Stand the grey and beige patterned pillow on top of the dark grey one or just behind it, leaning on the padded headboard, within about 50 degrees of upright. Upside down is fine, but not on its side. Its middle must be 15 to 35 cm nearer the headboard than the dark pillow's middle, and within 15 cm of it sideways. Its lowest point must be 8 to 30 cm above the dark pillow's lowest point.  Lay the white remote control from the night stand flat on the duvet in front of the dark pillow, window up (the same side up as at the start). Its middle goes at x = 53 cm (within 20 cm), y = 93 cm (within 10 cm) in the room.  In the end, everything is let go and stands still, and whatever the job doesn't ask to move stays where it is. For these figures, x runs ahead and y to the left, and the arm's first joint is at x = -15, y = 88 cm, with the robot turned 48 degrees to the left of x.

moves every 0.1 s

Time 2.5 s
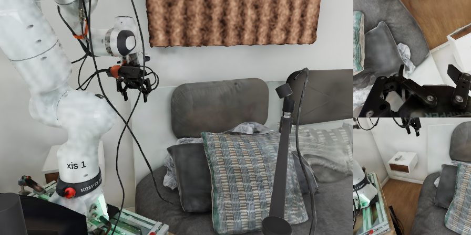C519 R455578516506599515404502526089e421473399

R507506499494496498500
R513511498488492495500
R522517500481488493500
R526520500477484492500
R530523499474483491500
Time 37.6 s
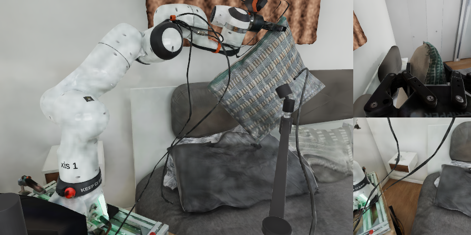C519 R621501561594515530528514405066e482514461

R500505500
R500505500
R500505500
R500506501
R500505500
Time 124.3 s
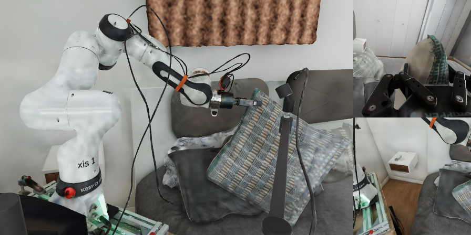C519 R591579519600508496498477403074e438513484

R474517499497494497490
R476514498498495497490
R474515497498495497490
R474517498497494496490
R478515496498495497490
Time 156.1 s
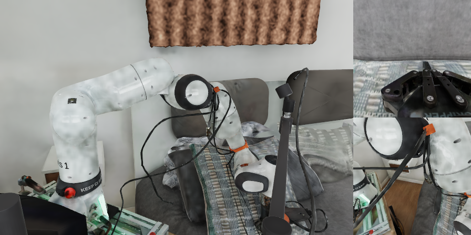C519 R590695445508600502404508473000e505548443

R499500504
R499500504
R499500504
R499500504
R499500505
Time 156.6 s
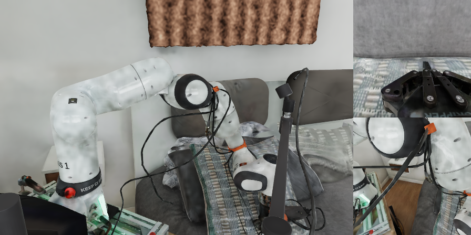C519 R589695447508600502404508473000e505547444

R499500505
R498500504
R498500504
R498500505
R498500506
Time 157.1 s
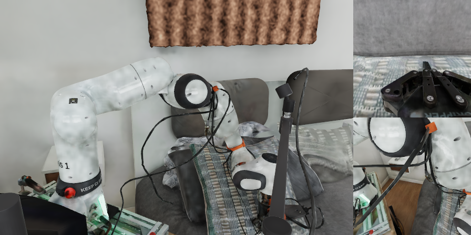C519 R589695449508600502404509473000e504547445

R498500508
R497500509
R497500509
R497501508
R498501506
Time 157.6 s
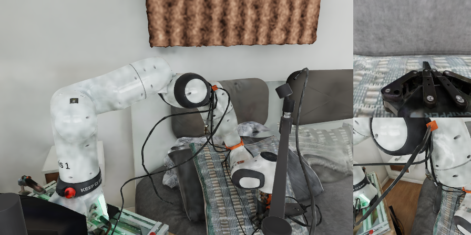C519 R588695451508600502404508473000e504547446

R499501504
R499501503
R499501503
R499501503
R499500503
R499500502
R499500502
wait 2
R499500504
R498500507
R498500509
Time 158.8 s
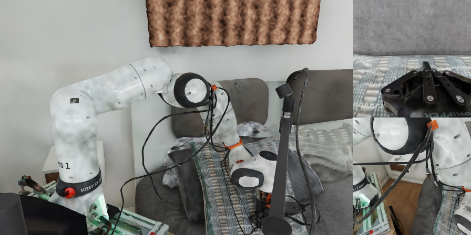C519 R588695453508600502404508473000e504547447

R498500508
R498500506
R498500506
R498500507
R498500507
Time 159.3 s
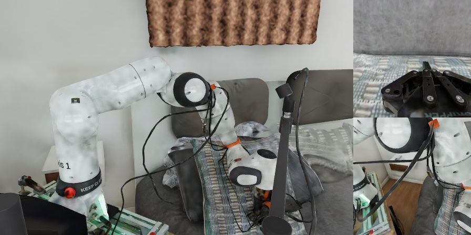C519 R586695457508600502404508473000e503547449

R499500506
R499500506
R498500507
R498500507
R499500506
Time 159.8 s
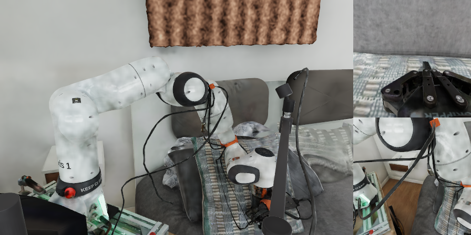C519 R586695460508600502404508473000e502547450

R499500506
R498500507
R498500508
R499500505
hold
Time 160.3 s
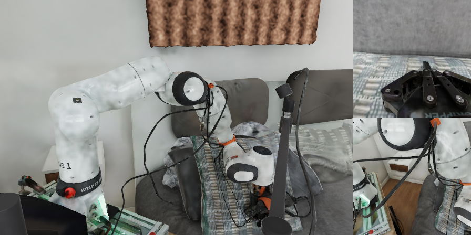C519 R585695463508600502404508473000e501547452

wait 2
R500500502
R499500505
R498500508
R498500509
R498500509
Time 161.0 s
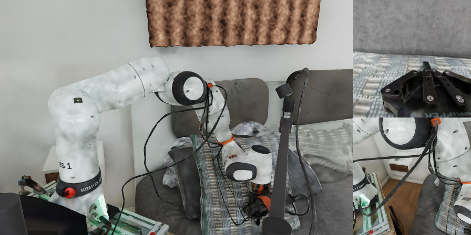C519 R584695465508600502404508473000e501547453

R498500508
R498500508
R498500508
R498501508
R498501508
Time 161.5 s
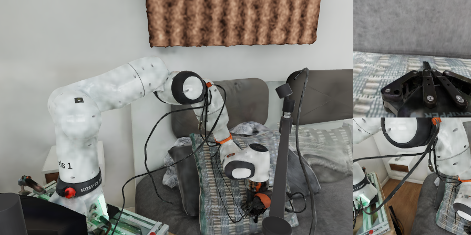C519 R583695469508600502404508473000e500547454

R499501508
R499501508
R499501508
R498501508
R498501509
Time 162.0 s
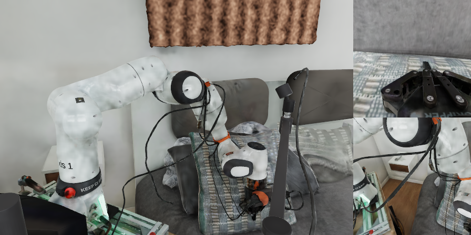C519 R582695473508600502404508473000e499547456

R498501509
R499501505
R501501502
hold
hold
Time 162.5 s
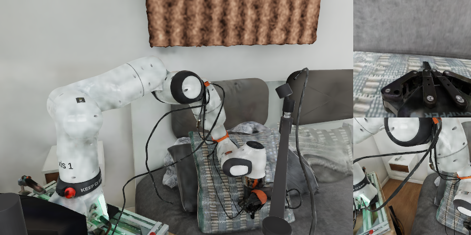C519 R581695474508600502404508473000e498547457

hold
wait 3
R502498495
R503495491
R503485486
R502476484
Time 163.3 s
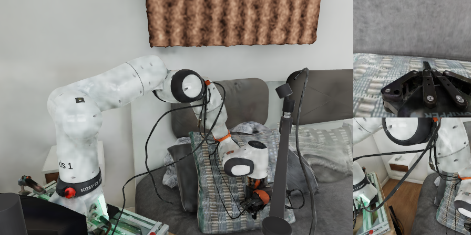C519 R583693472508600502404508473000e499546456

R499464488
R497459492
R494451497500502499500
R493448500500505499500
R492450505501512499500
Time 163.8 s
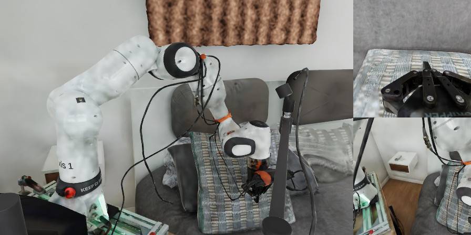C519 R582668471510599503403510480000e494525454

R492454507502516498500
R493461507503517497500
R492466506503518497500
R494470507503518498500
R494471508503518498500
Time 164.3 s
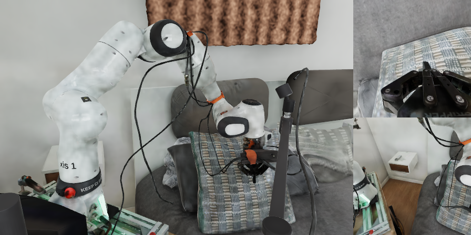C519 R580649477515599506402514514000e484510456

R494473508503518498500
R494475507504518498500
R495477507504518498500
R495477507504518498500
R495478508504517498500
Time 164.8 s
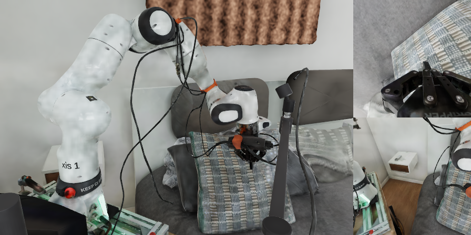C519 R577637483521598507413515547000e475503458

R495479509505517498500
R495480507505518498500
R495480507505518498500
R495481509505518498500
R496483509506517498500
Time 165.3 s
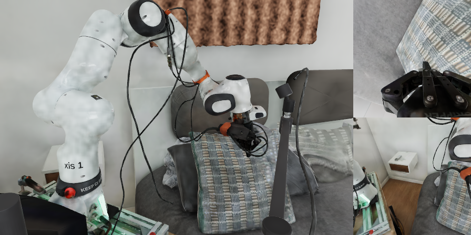C519 R575627490527596509434511574000e468498460

R496483508506517498500
R496483507506517498500
R495483508506517499500
R495485509507518499500
R496485508507518499500
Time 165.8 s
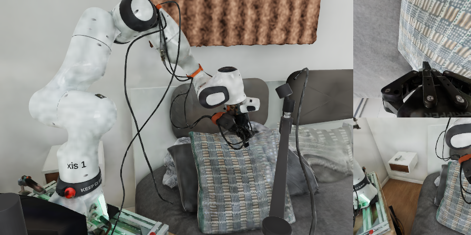C519 R574619496531594512458503591000e462495461

R496486508507517499500
R496486509507517499500
R497486509507517499500
R496487509507516499500
R496488509507516499500
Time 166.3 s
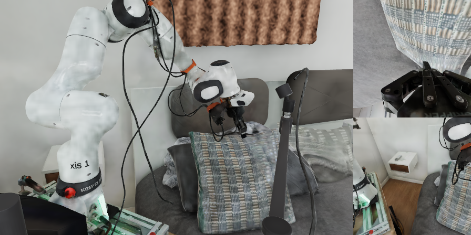C519 R572611503537592514492488599000e455494463

R497488508508517499500
R497488509508517499500
R497489508508517499500
R498490508508517499500
R498491509508516499500
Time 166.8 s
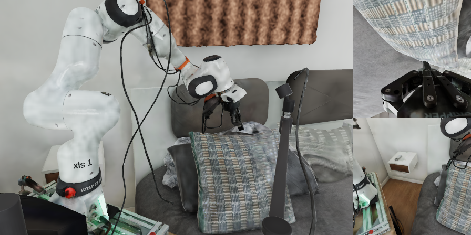C519 R571606509542589516519474595000e449493465

R498491509509516499500
R499491510509516499500
R499492510509516499500
R499493510509516500500
R499493510509516500500
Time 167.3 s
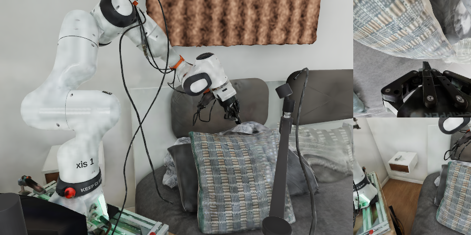C519 R569601517548586518548457577000e443496469

R500492509510516500500
R499493510510516500500
R499494510510516500500
R500494511510516499500
R500495511510515500500
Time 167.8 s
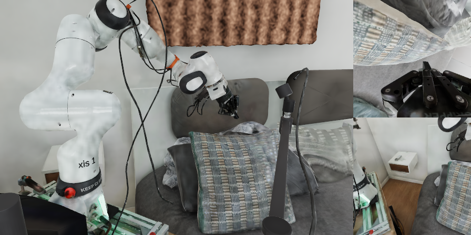C519 R568597525553582520567445550000e437499474

R501496510510515500500
R501496511511515500500
R501496512511515500500
R500497512511515500500
R501498511511515500500
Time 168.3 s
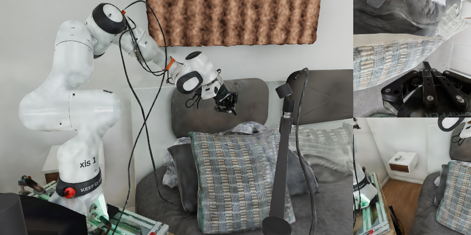C519 R567596533558579522577439517000e433505479

R501499512511514500500
R503499513511514500500
R503500514512514500500
R503502514512515501500
R503504515512514501500
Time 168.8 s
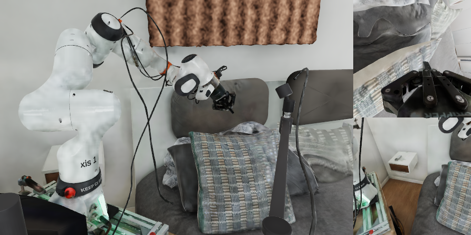C519 R567596543562575523578440483000e430513484

R504505516512514500500
R506509518513514500500
R507512520513514500500
R510518521510510500500
R512522521507507500500
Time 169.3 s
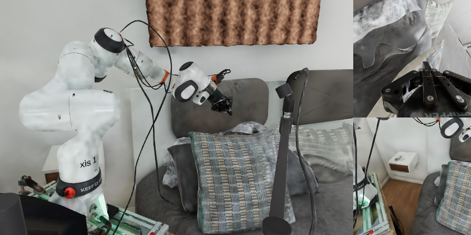C519 R568602553566571524573448456000e429525490

R511519515505505500500
R512520512502502500500
R512523511
R515527512
R516528509
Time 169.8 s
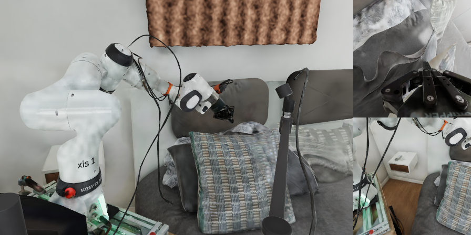C519 R573618562566571524572450451000e437539493

R514523506
R513517504
R509509502
R507508500
R507508499
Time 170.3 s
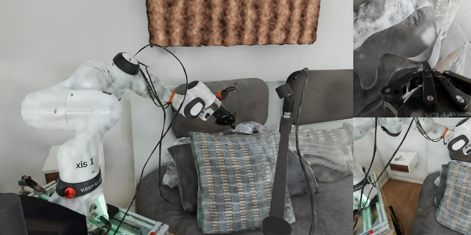C519 R576626565566571525572450451000e442547494

R509509498
R509507499
R507504499
R504501499
R505502497
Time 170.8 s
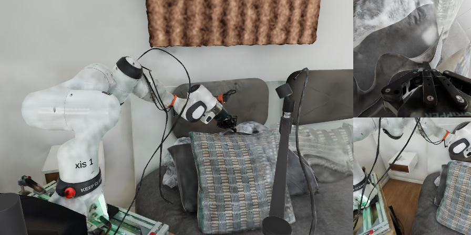C519 R578630565566571525572450451000e444551494

R506502497
R507504498
R506502498
R504500498
R503497497
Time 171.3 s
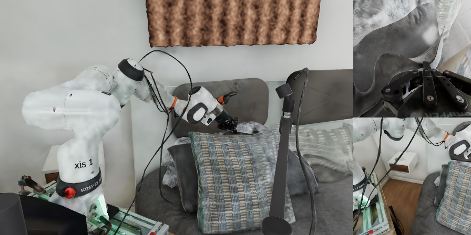C519 R579632565566571525572450451000e446553493

R503497497
R503497497
R503497497
R502498498
R501499499
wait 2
R500503499
R500506500
R500506500
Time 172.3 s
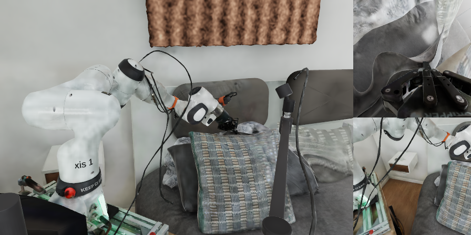C519 R580633565566571524571450451000e446553493

R501503501
hold
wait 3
R501502500
R501504500
R501504500
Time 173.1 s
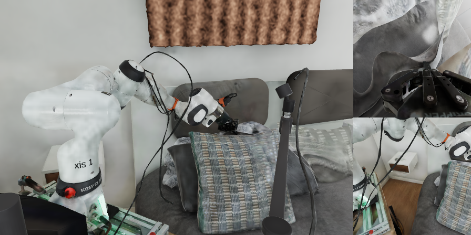C519 R580634565566571524571450451000e447554493

R500504501
R500504501
R500504500
R501504500
R501504500
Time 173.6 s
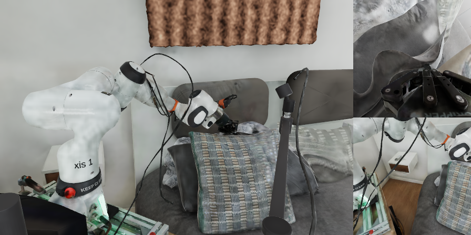C519 R580636565566571524571450451000e447555493

R500504501
R500504500
R500504500
R500504500
R500504500
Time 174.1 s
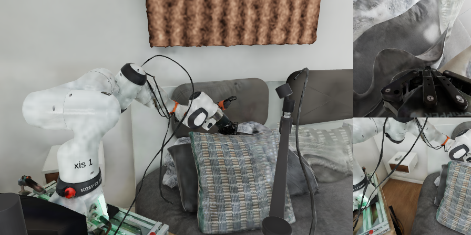C519 R580638565566571524571450451000e448557493

R500504500e505498499
R501504501e505498499
R501503500
R500503500
R499504501
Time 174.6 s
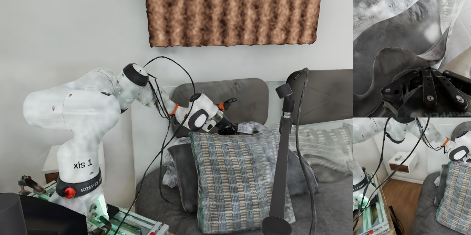C519 R580640565566571524571450451000e449557492

R499505500
R500504500
R500504500
R501505500
R501505499
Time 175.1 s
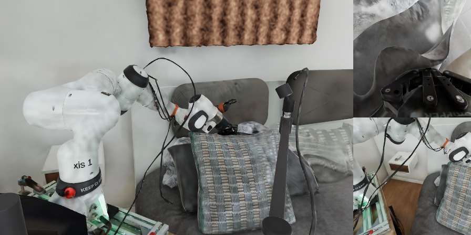C519 R580642565566571524571450451000e450558492

R501506499
R500506499
R500506499
R500500500
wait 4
R499488500
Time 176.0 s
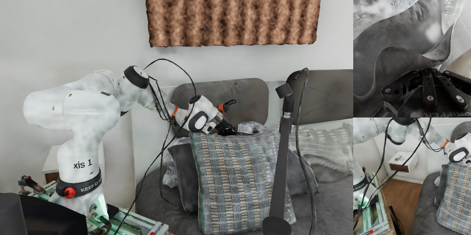C519 R580643565566571525571450451000e450559492

R499477500
R498481503
R496495504
R498505505
R499503506
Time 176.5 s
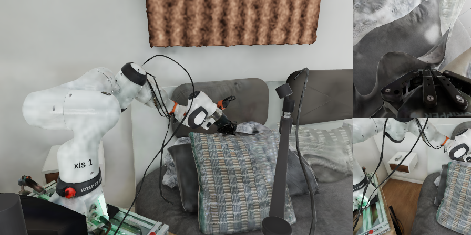C519 R579638567566571524571450451000e448556493

R499499508
R498499506
R499500503
hold
hold
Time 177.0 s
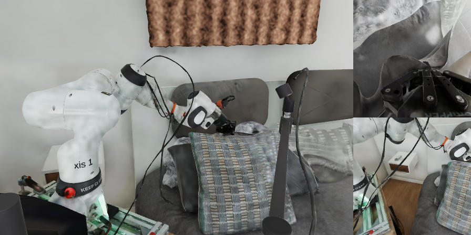C519 R578638569566571524571450451000e448558493

R501498500
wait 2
R500502501
R500503500
R501504500
R501504500
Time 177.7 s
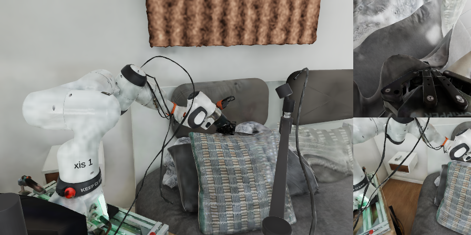C519 R578639569566571524571450451000e448558493

R501504501
R500504500
R501504500
R501504500
R501504501
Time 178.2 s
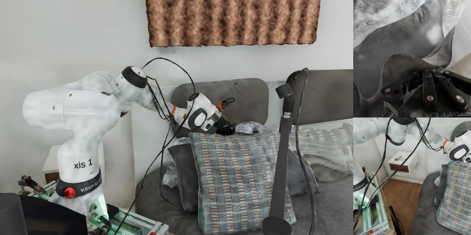C519 R578641569566571524571450451000e449560492

R500504501
R500504501
R500500500
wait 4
R500491500
R499481501
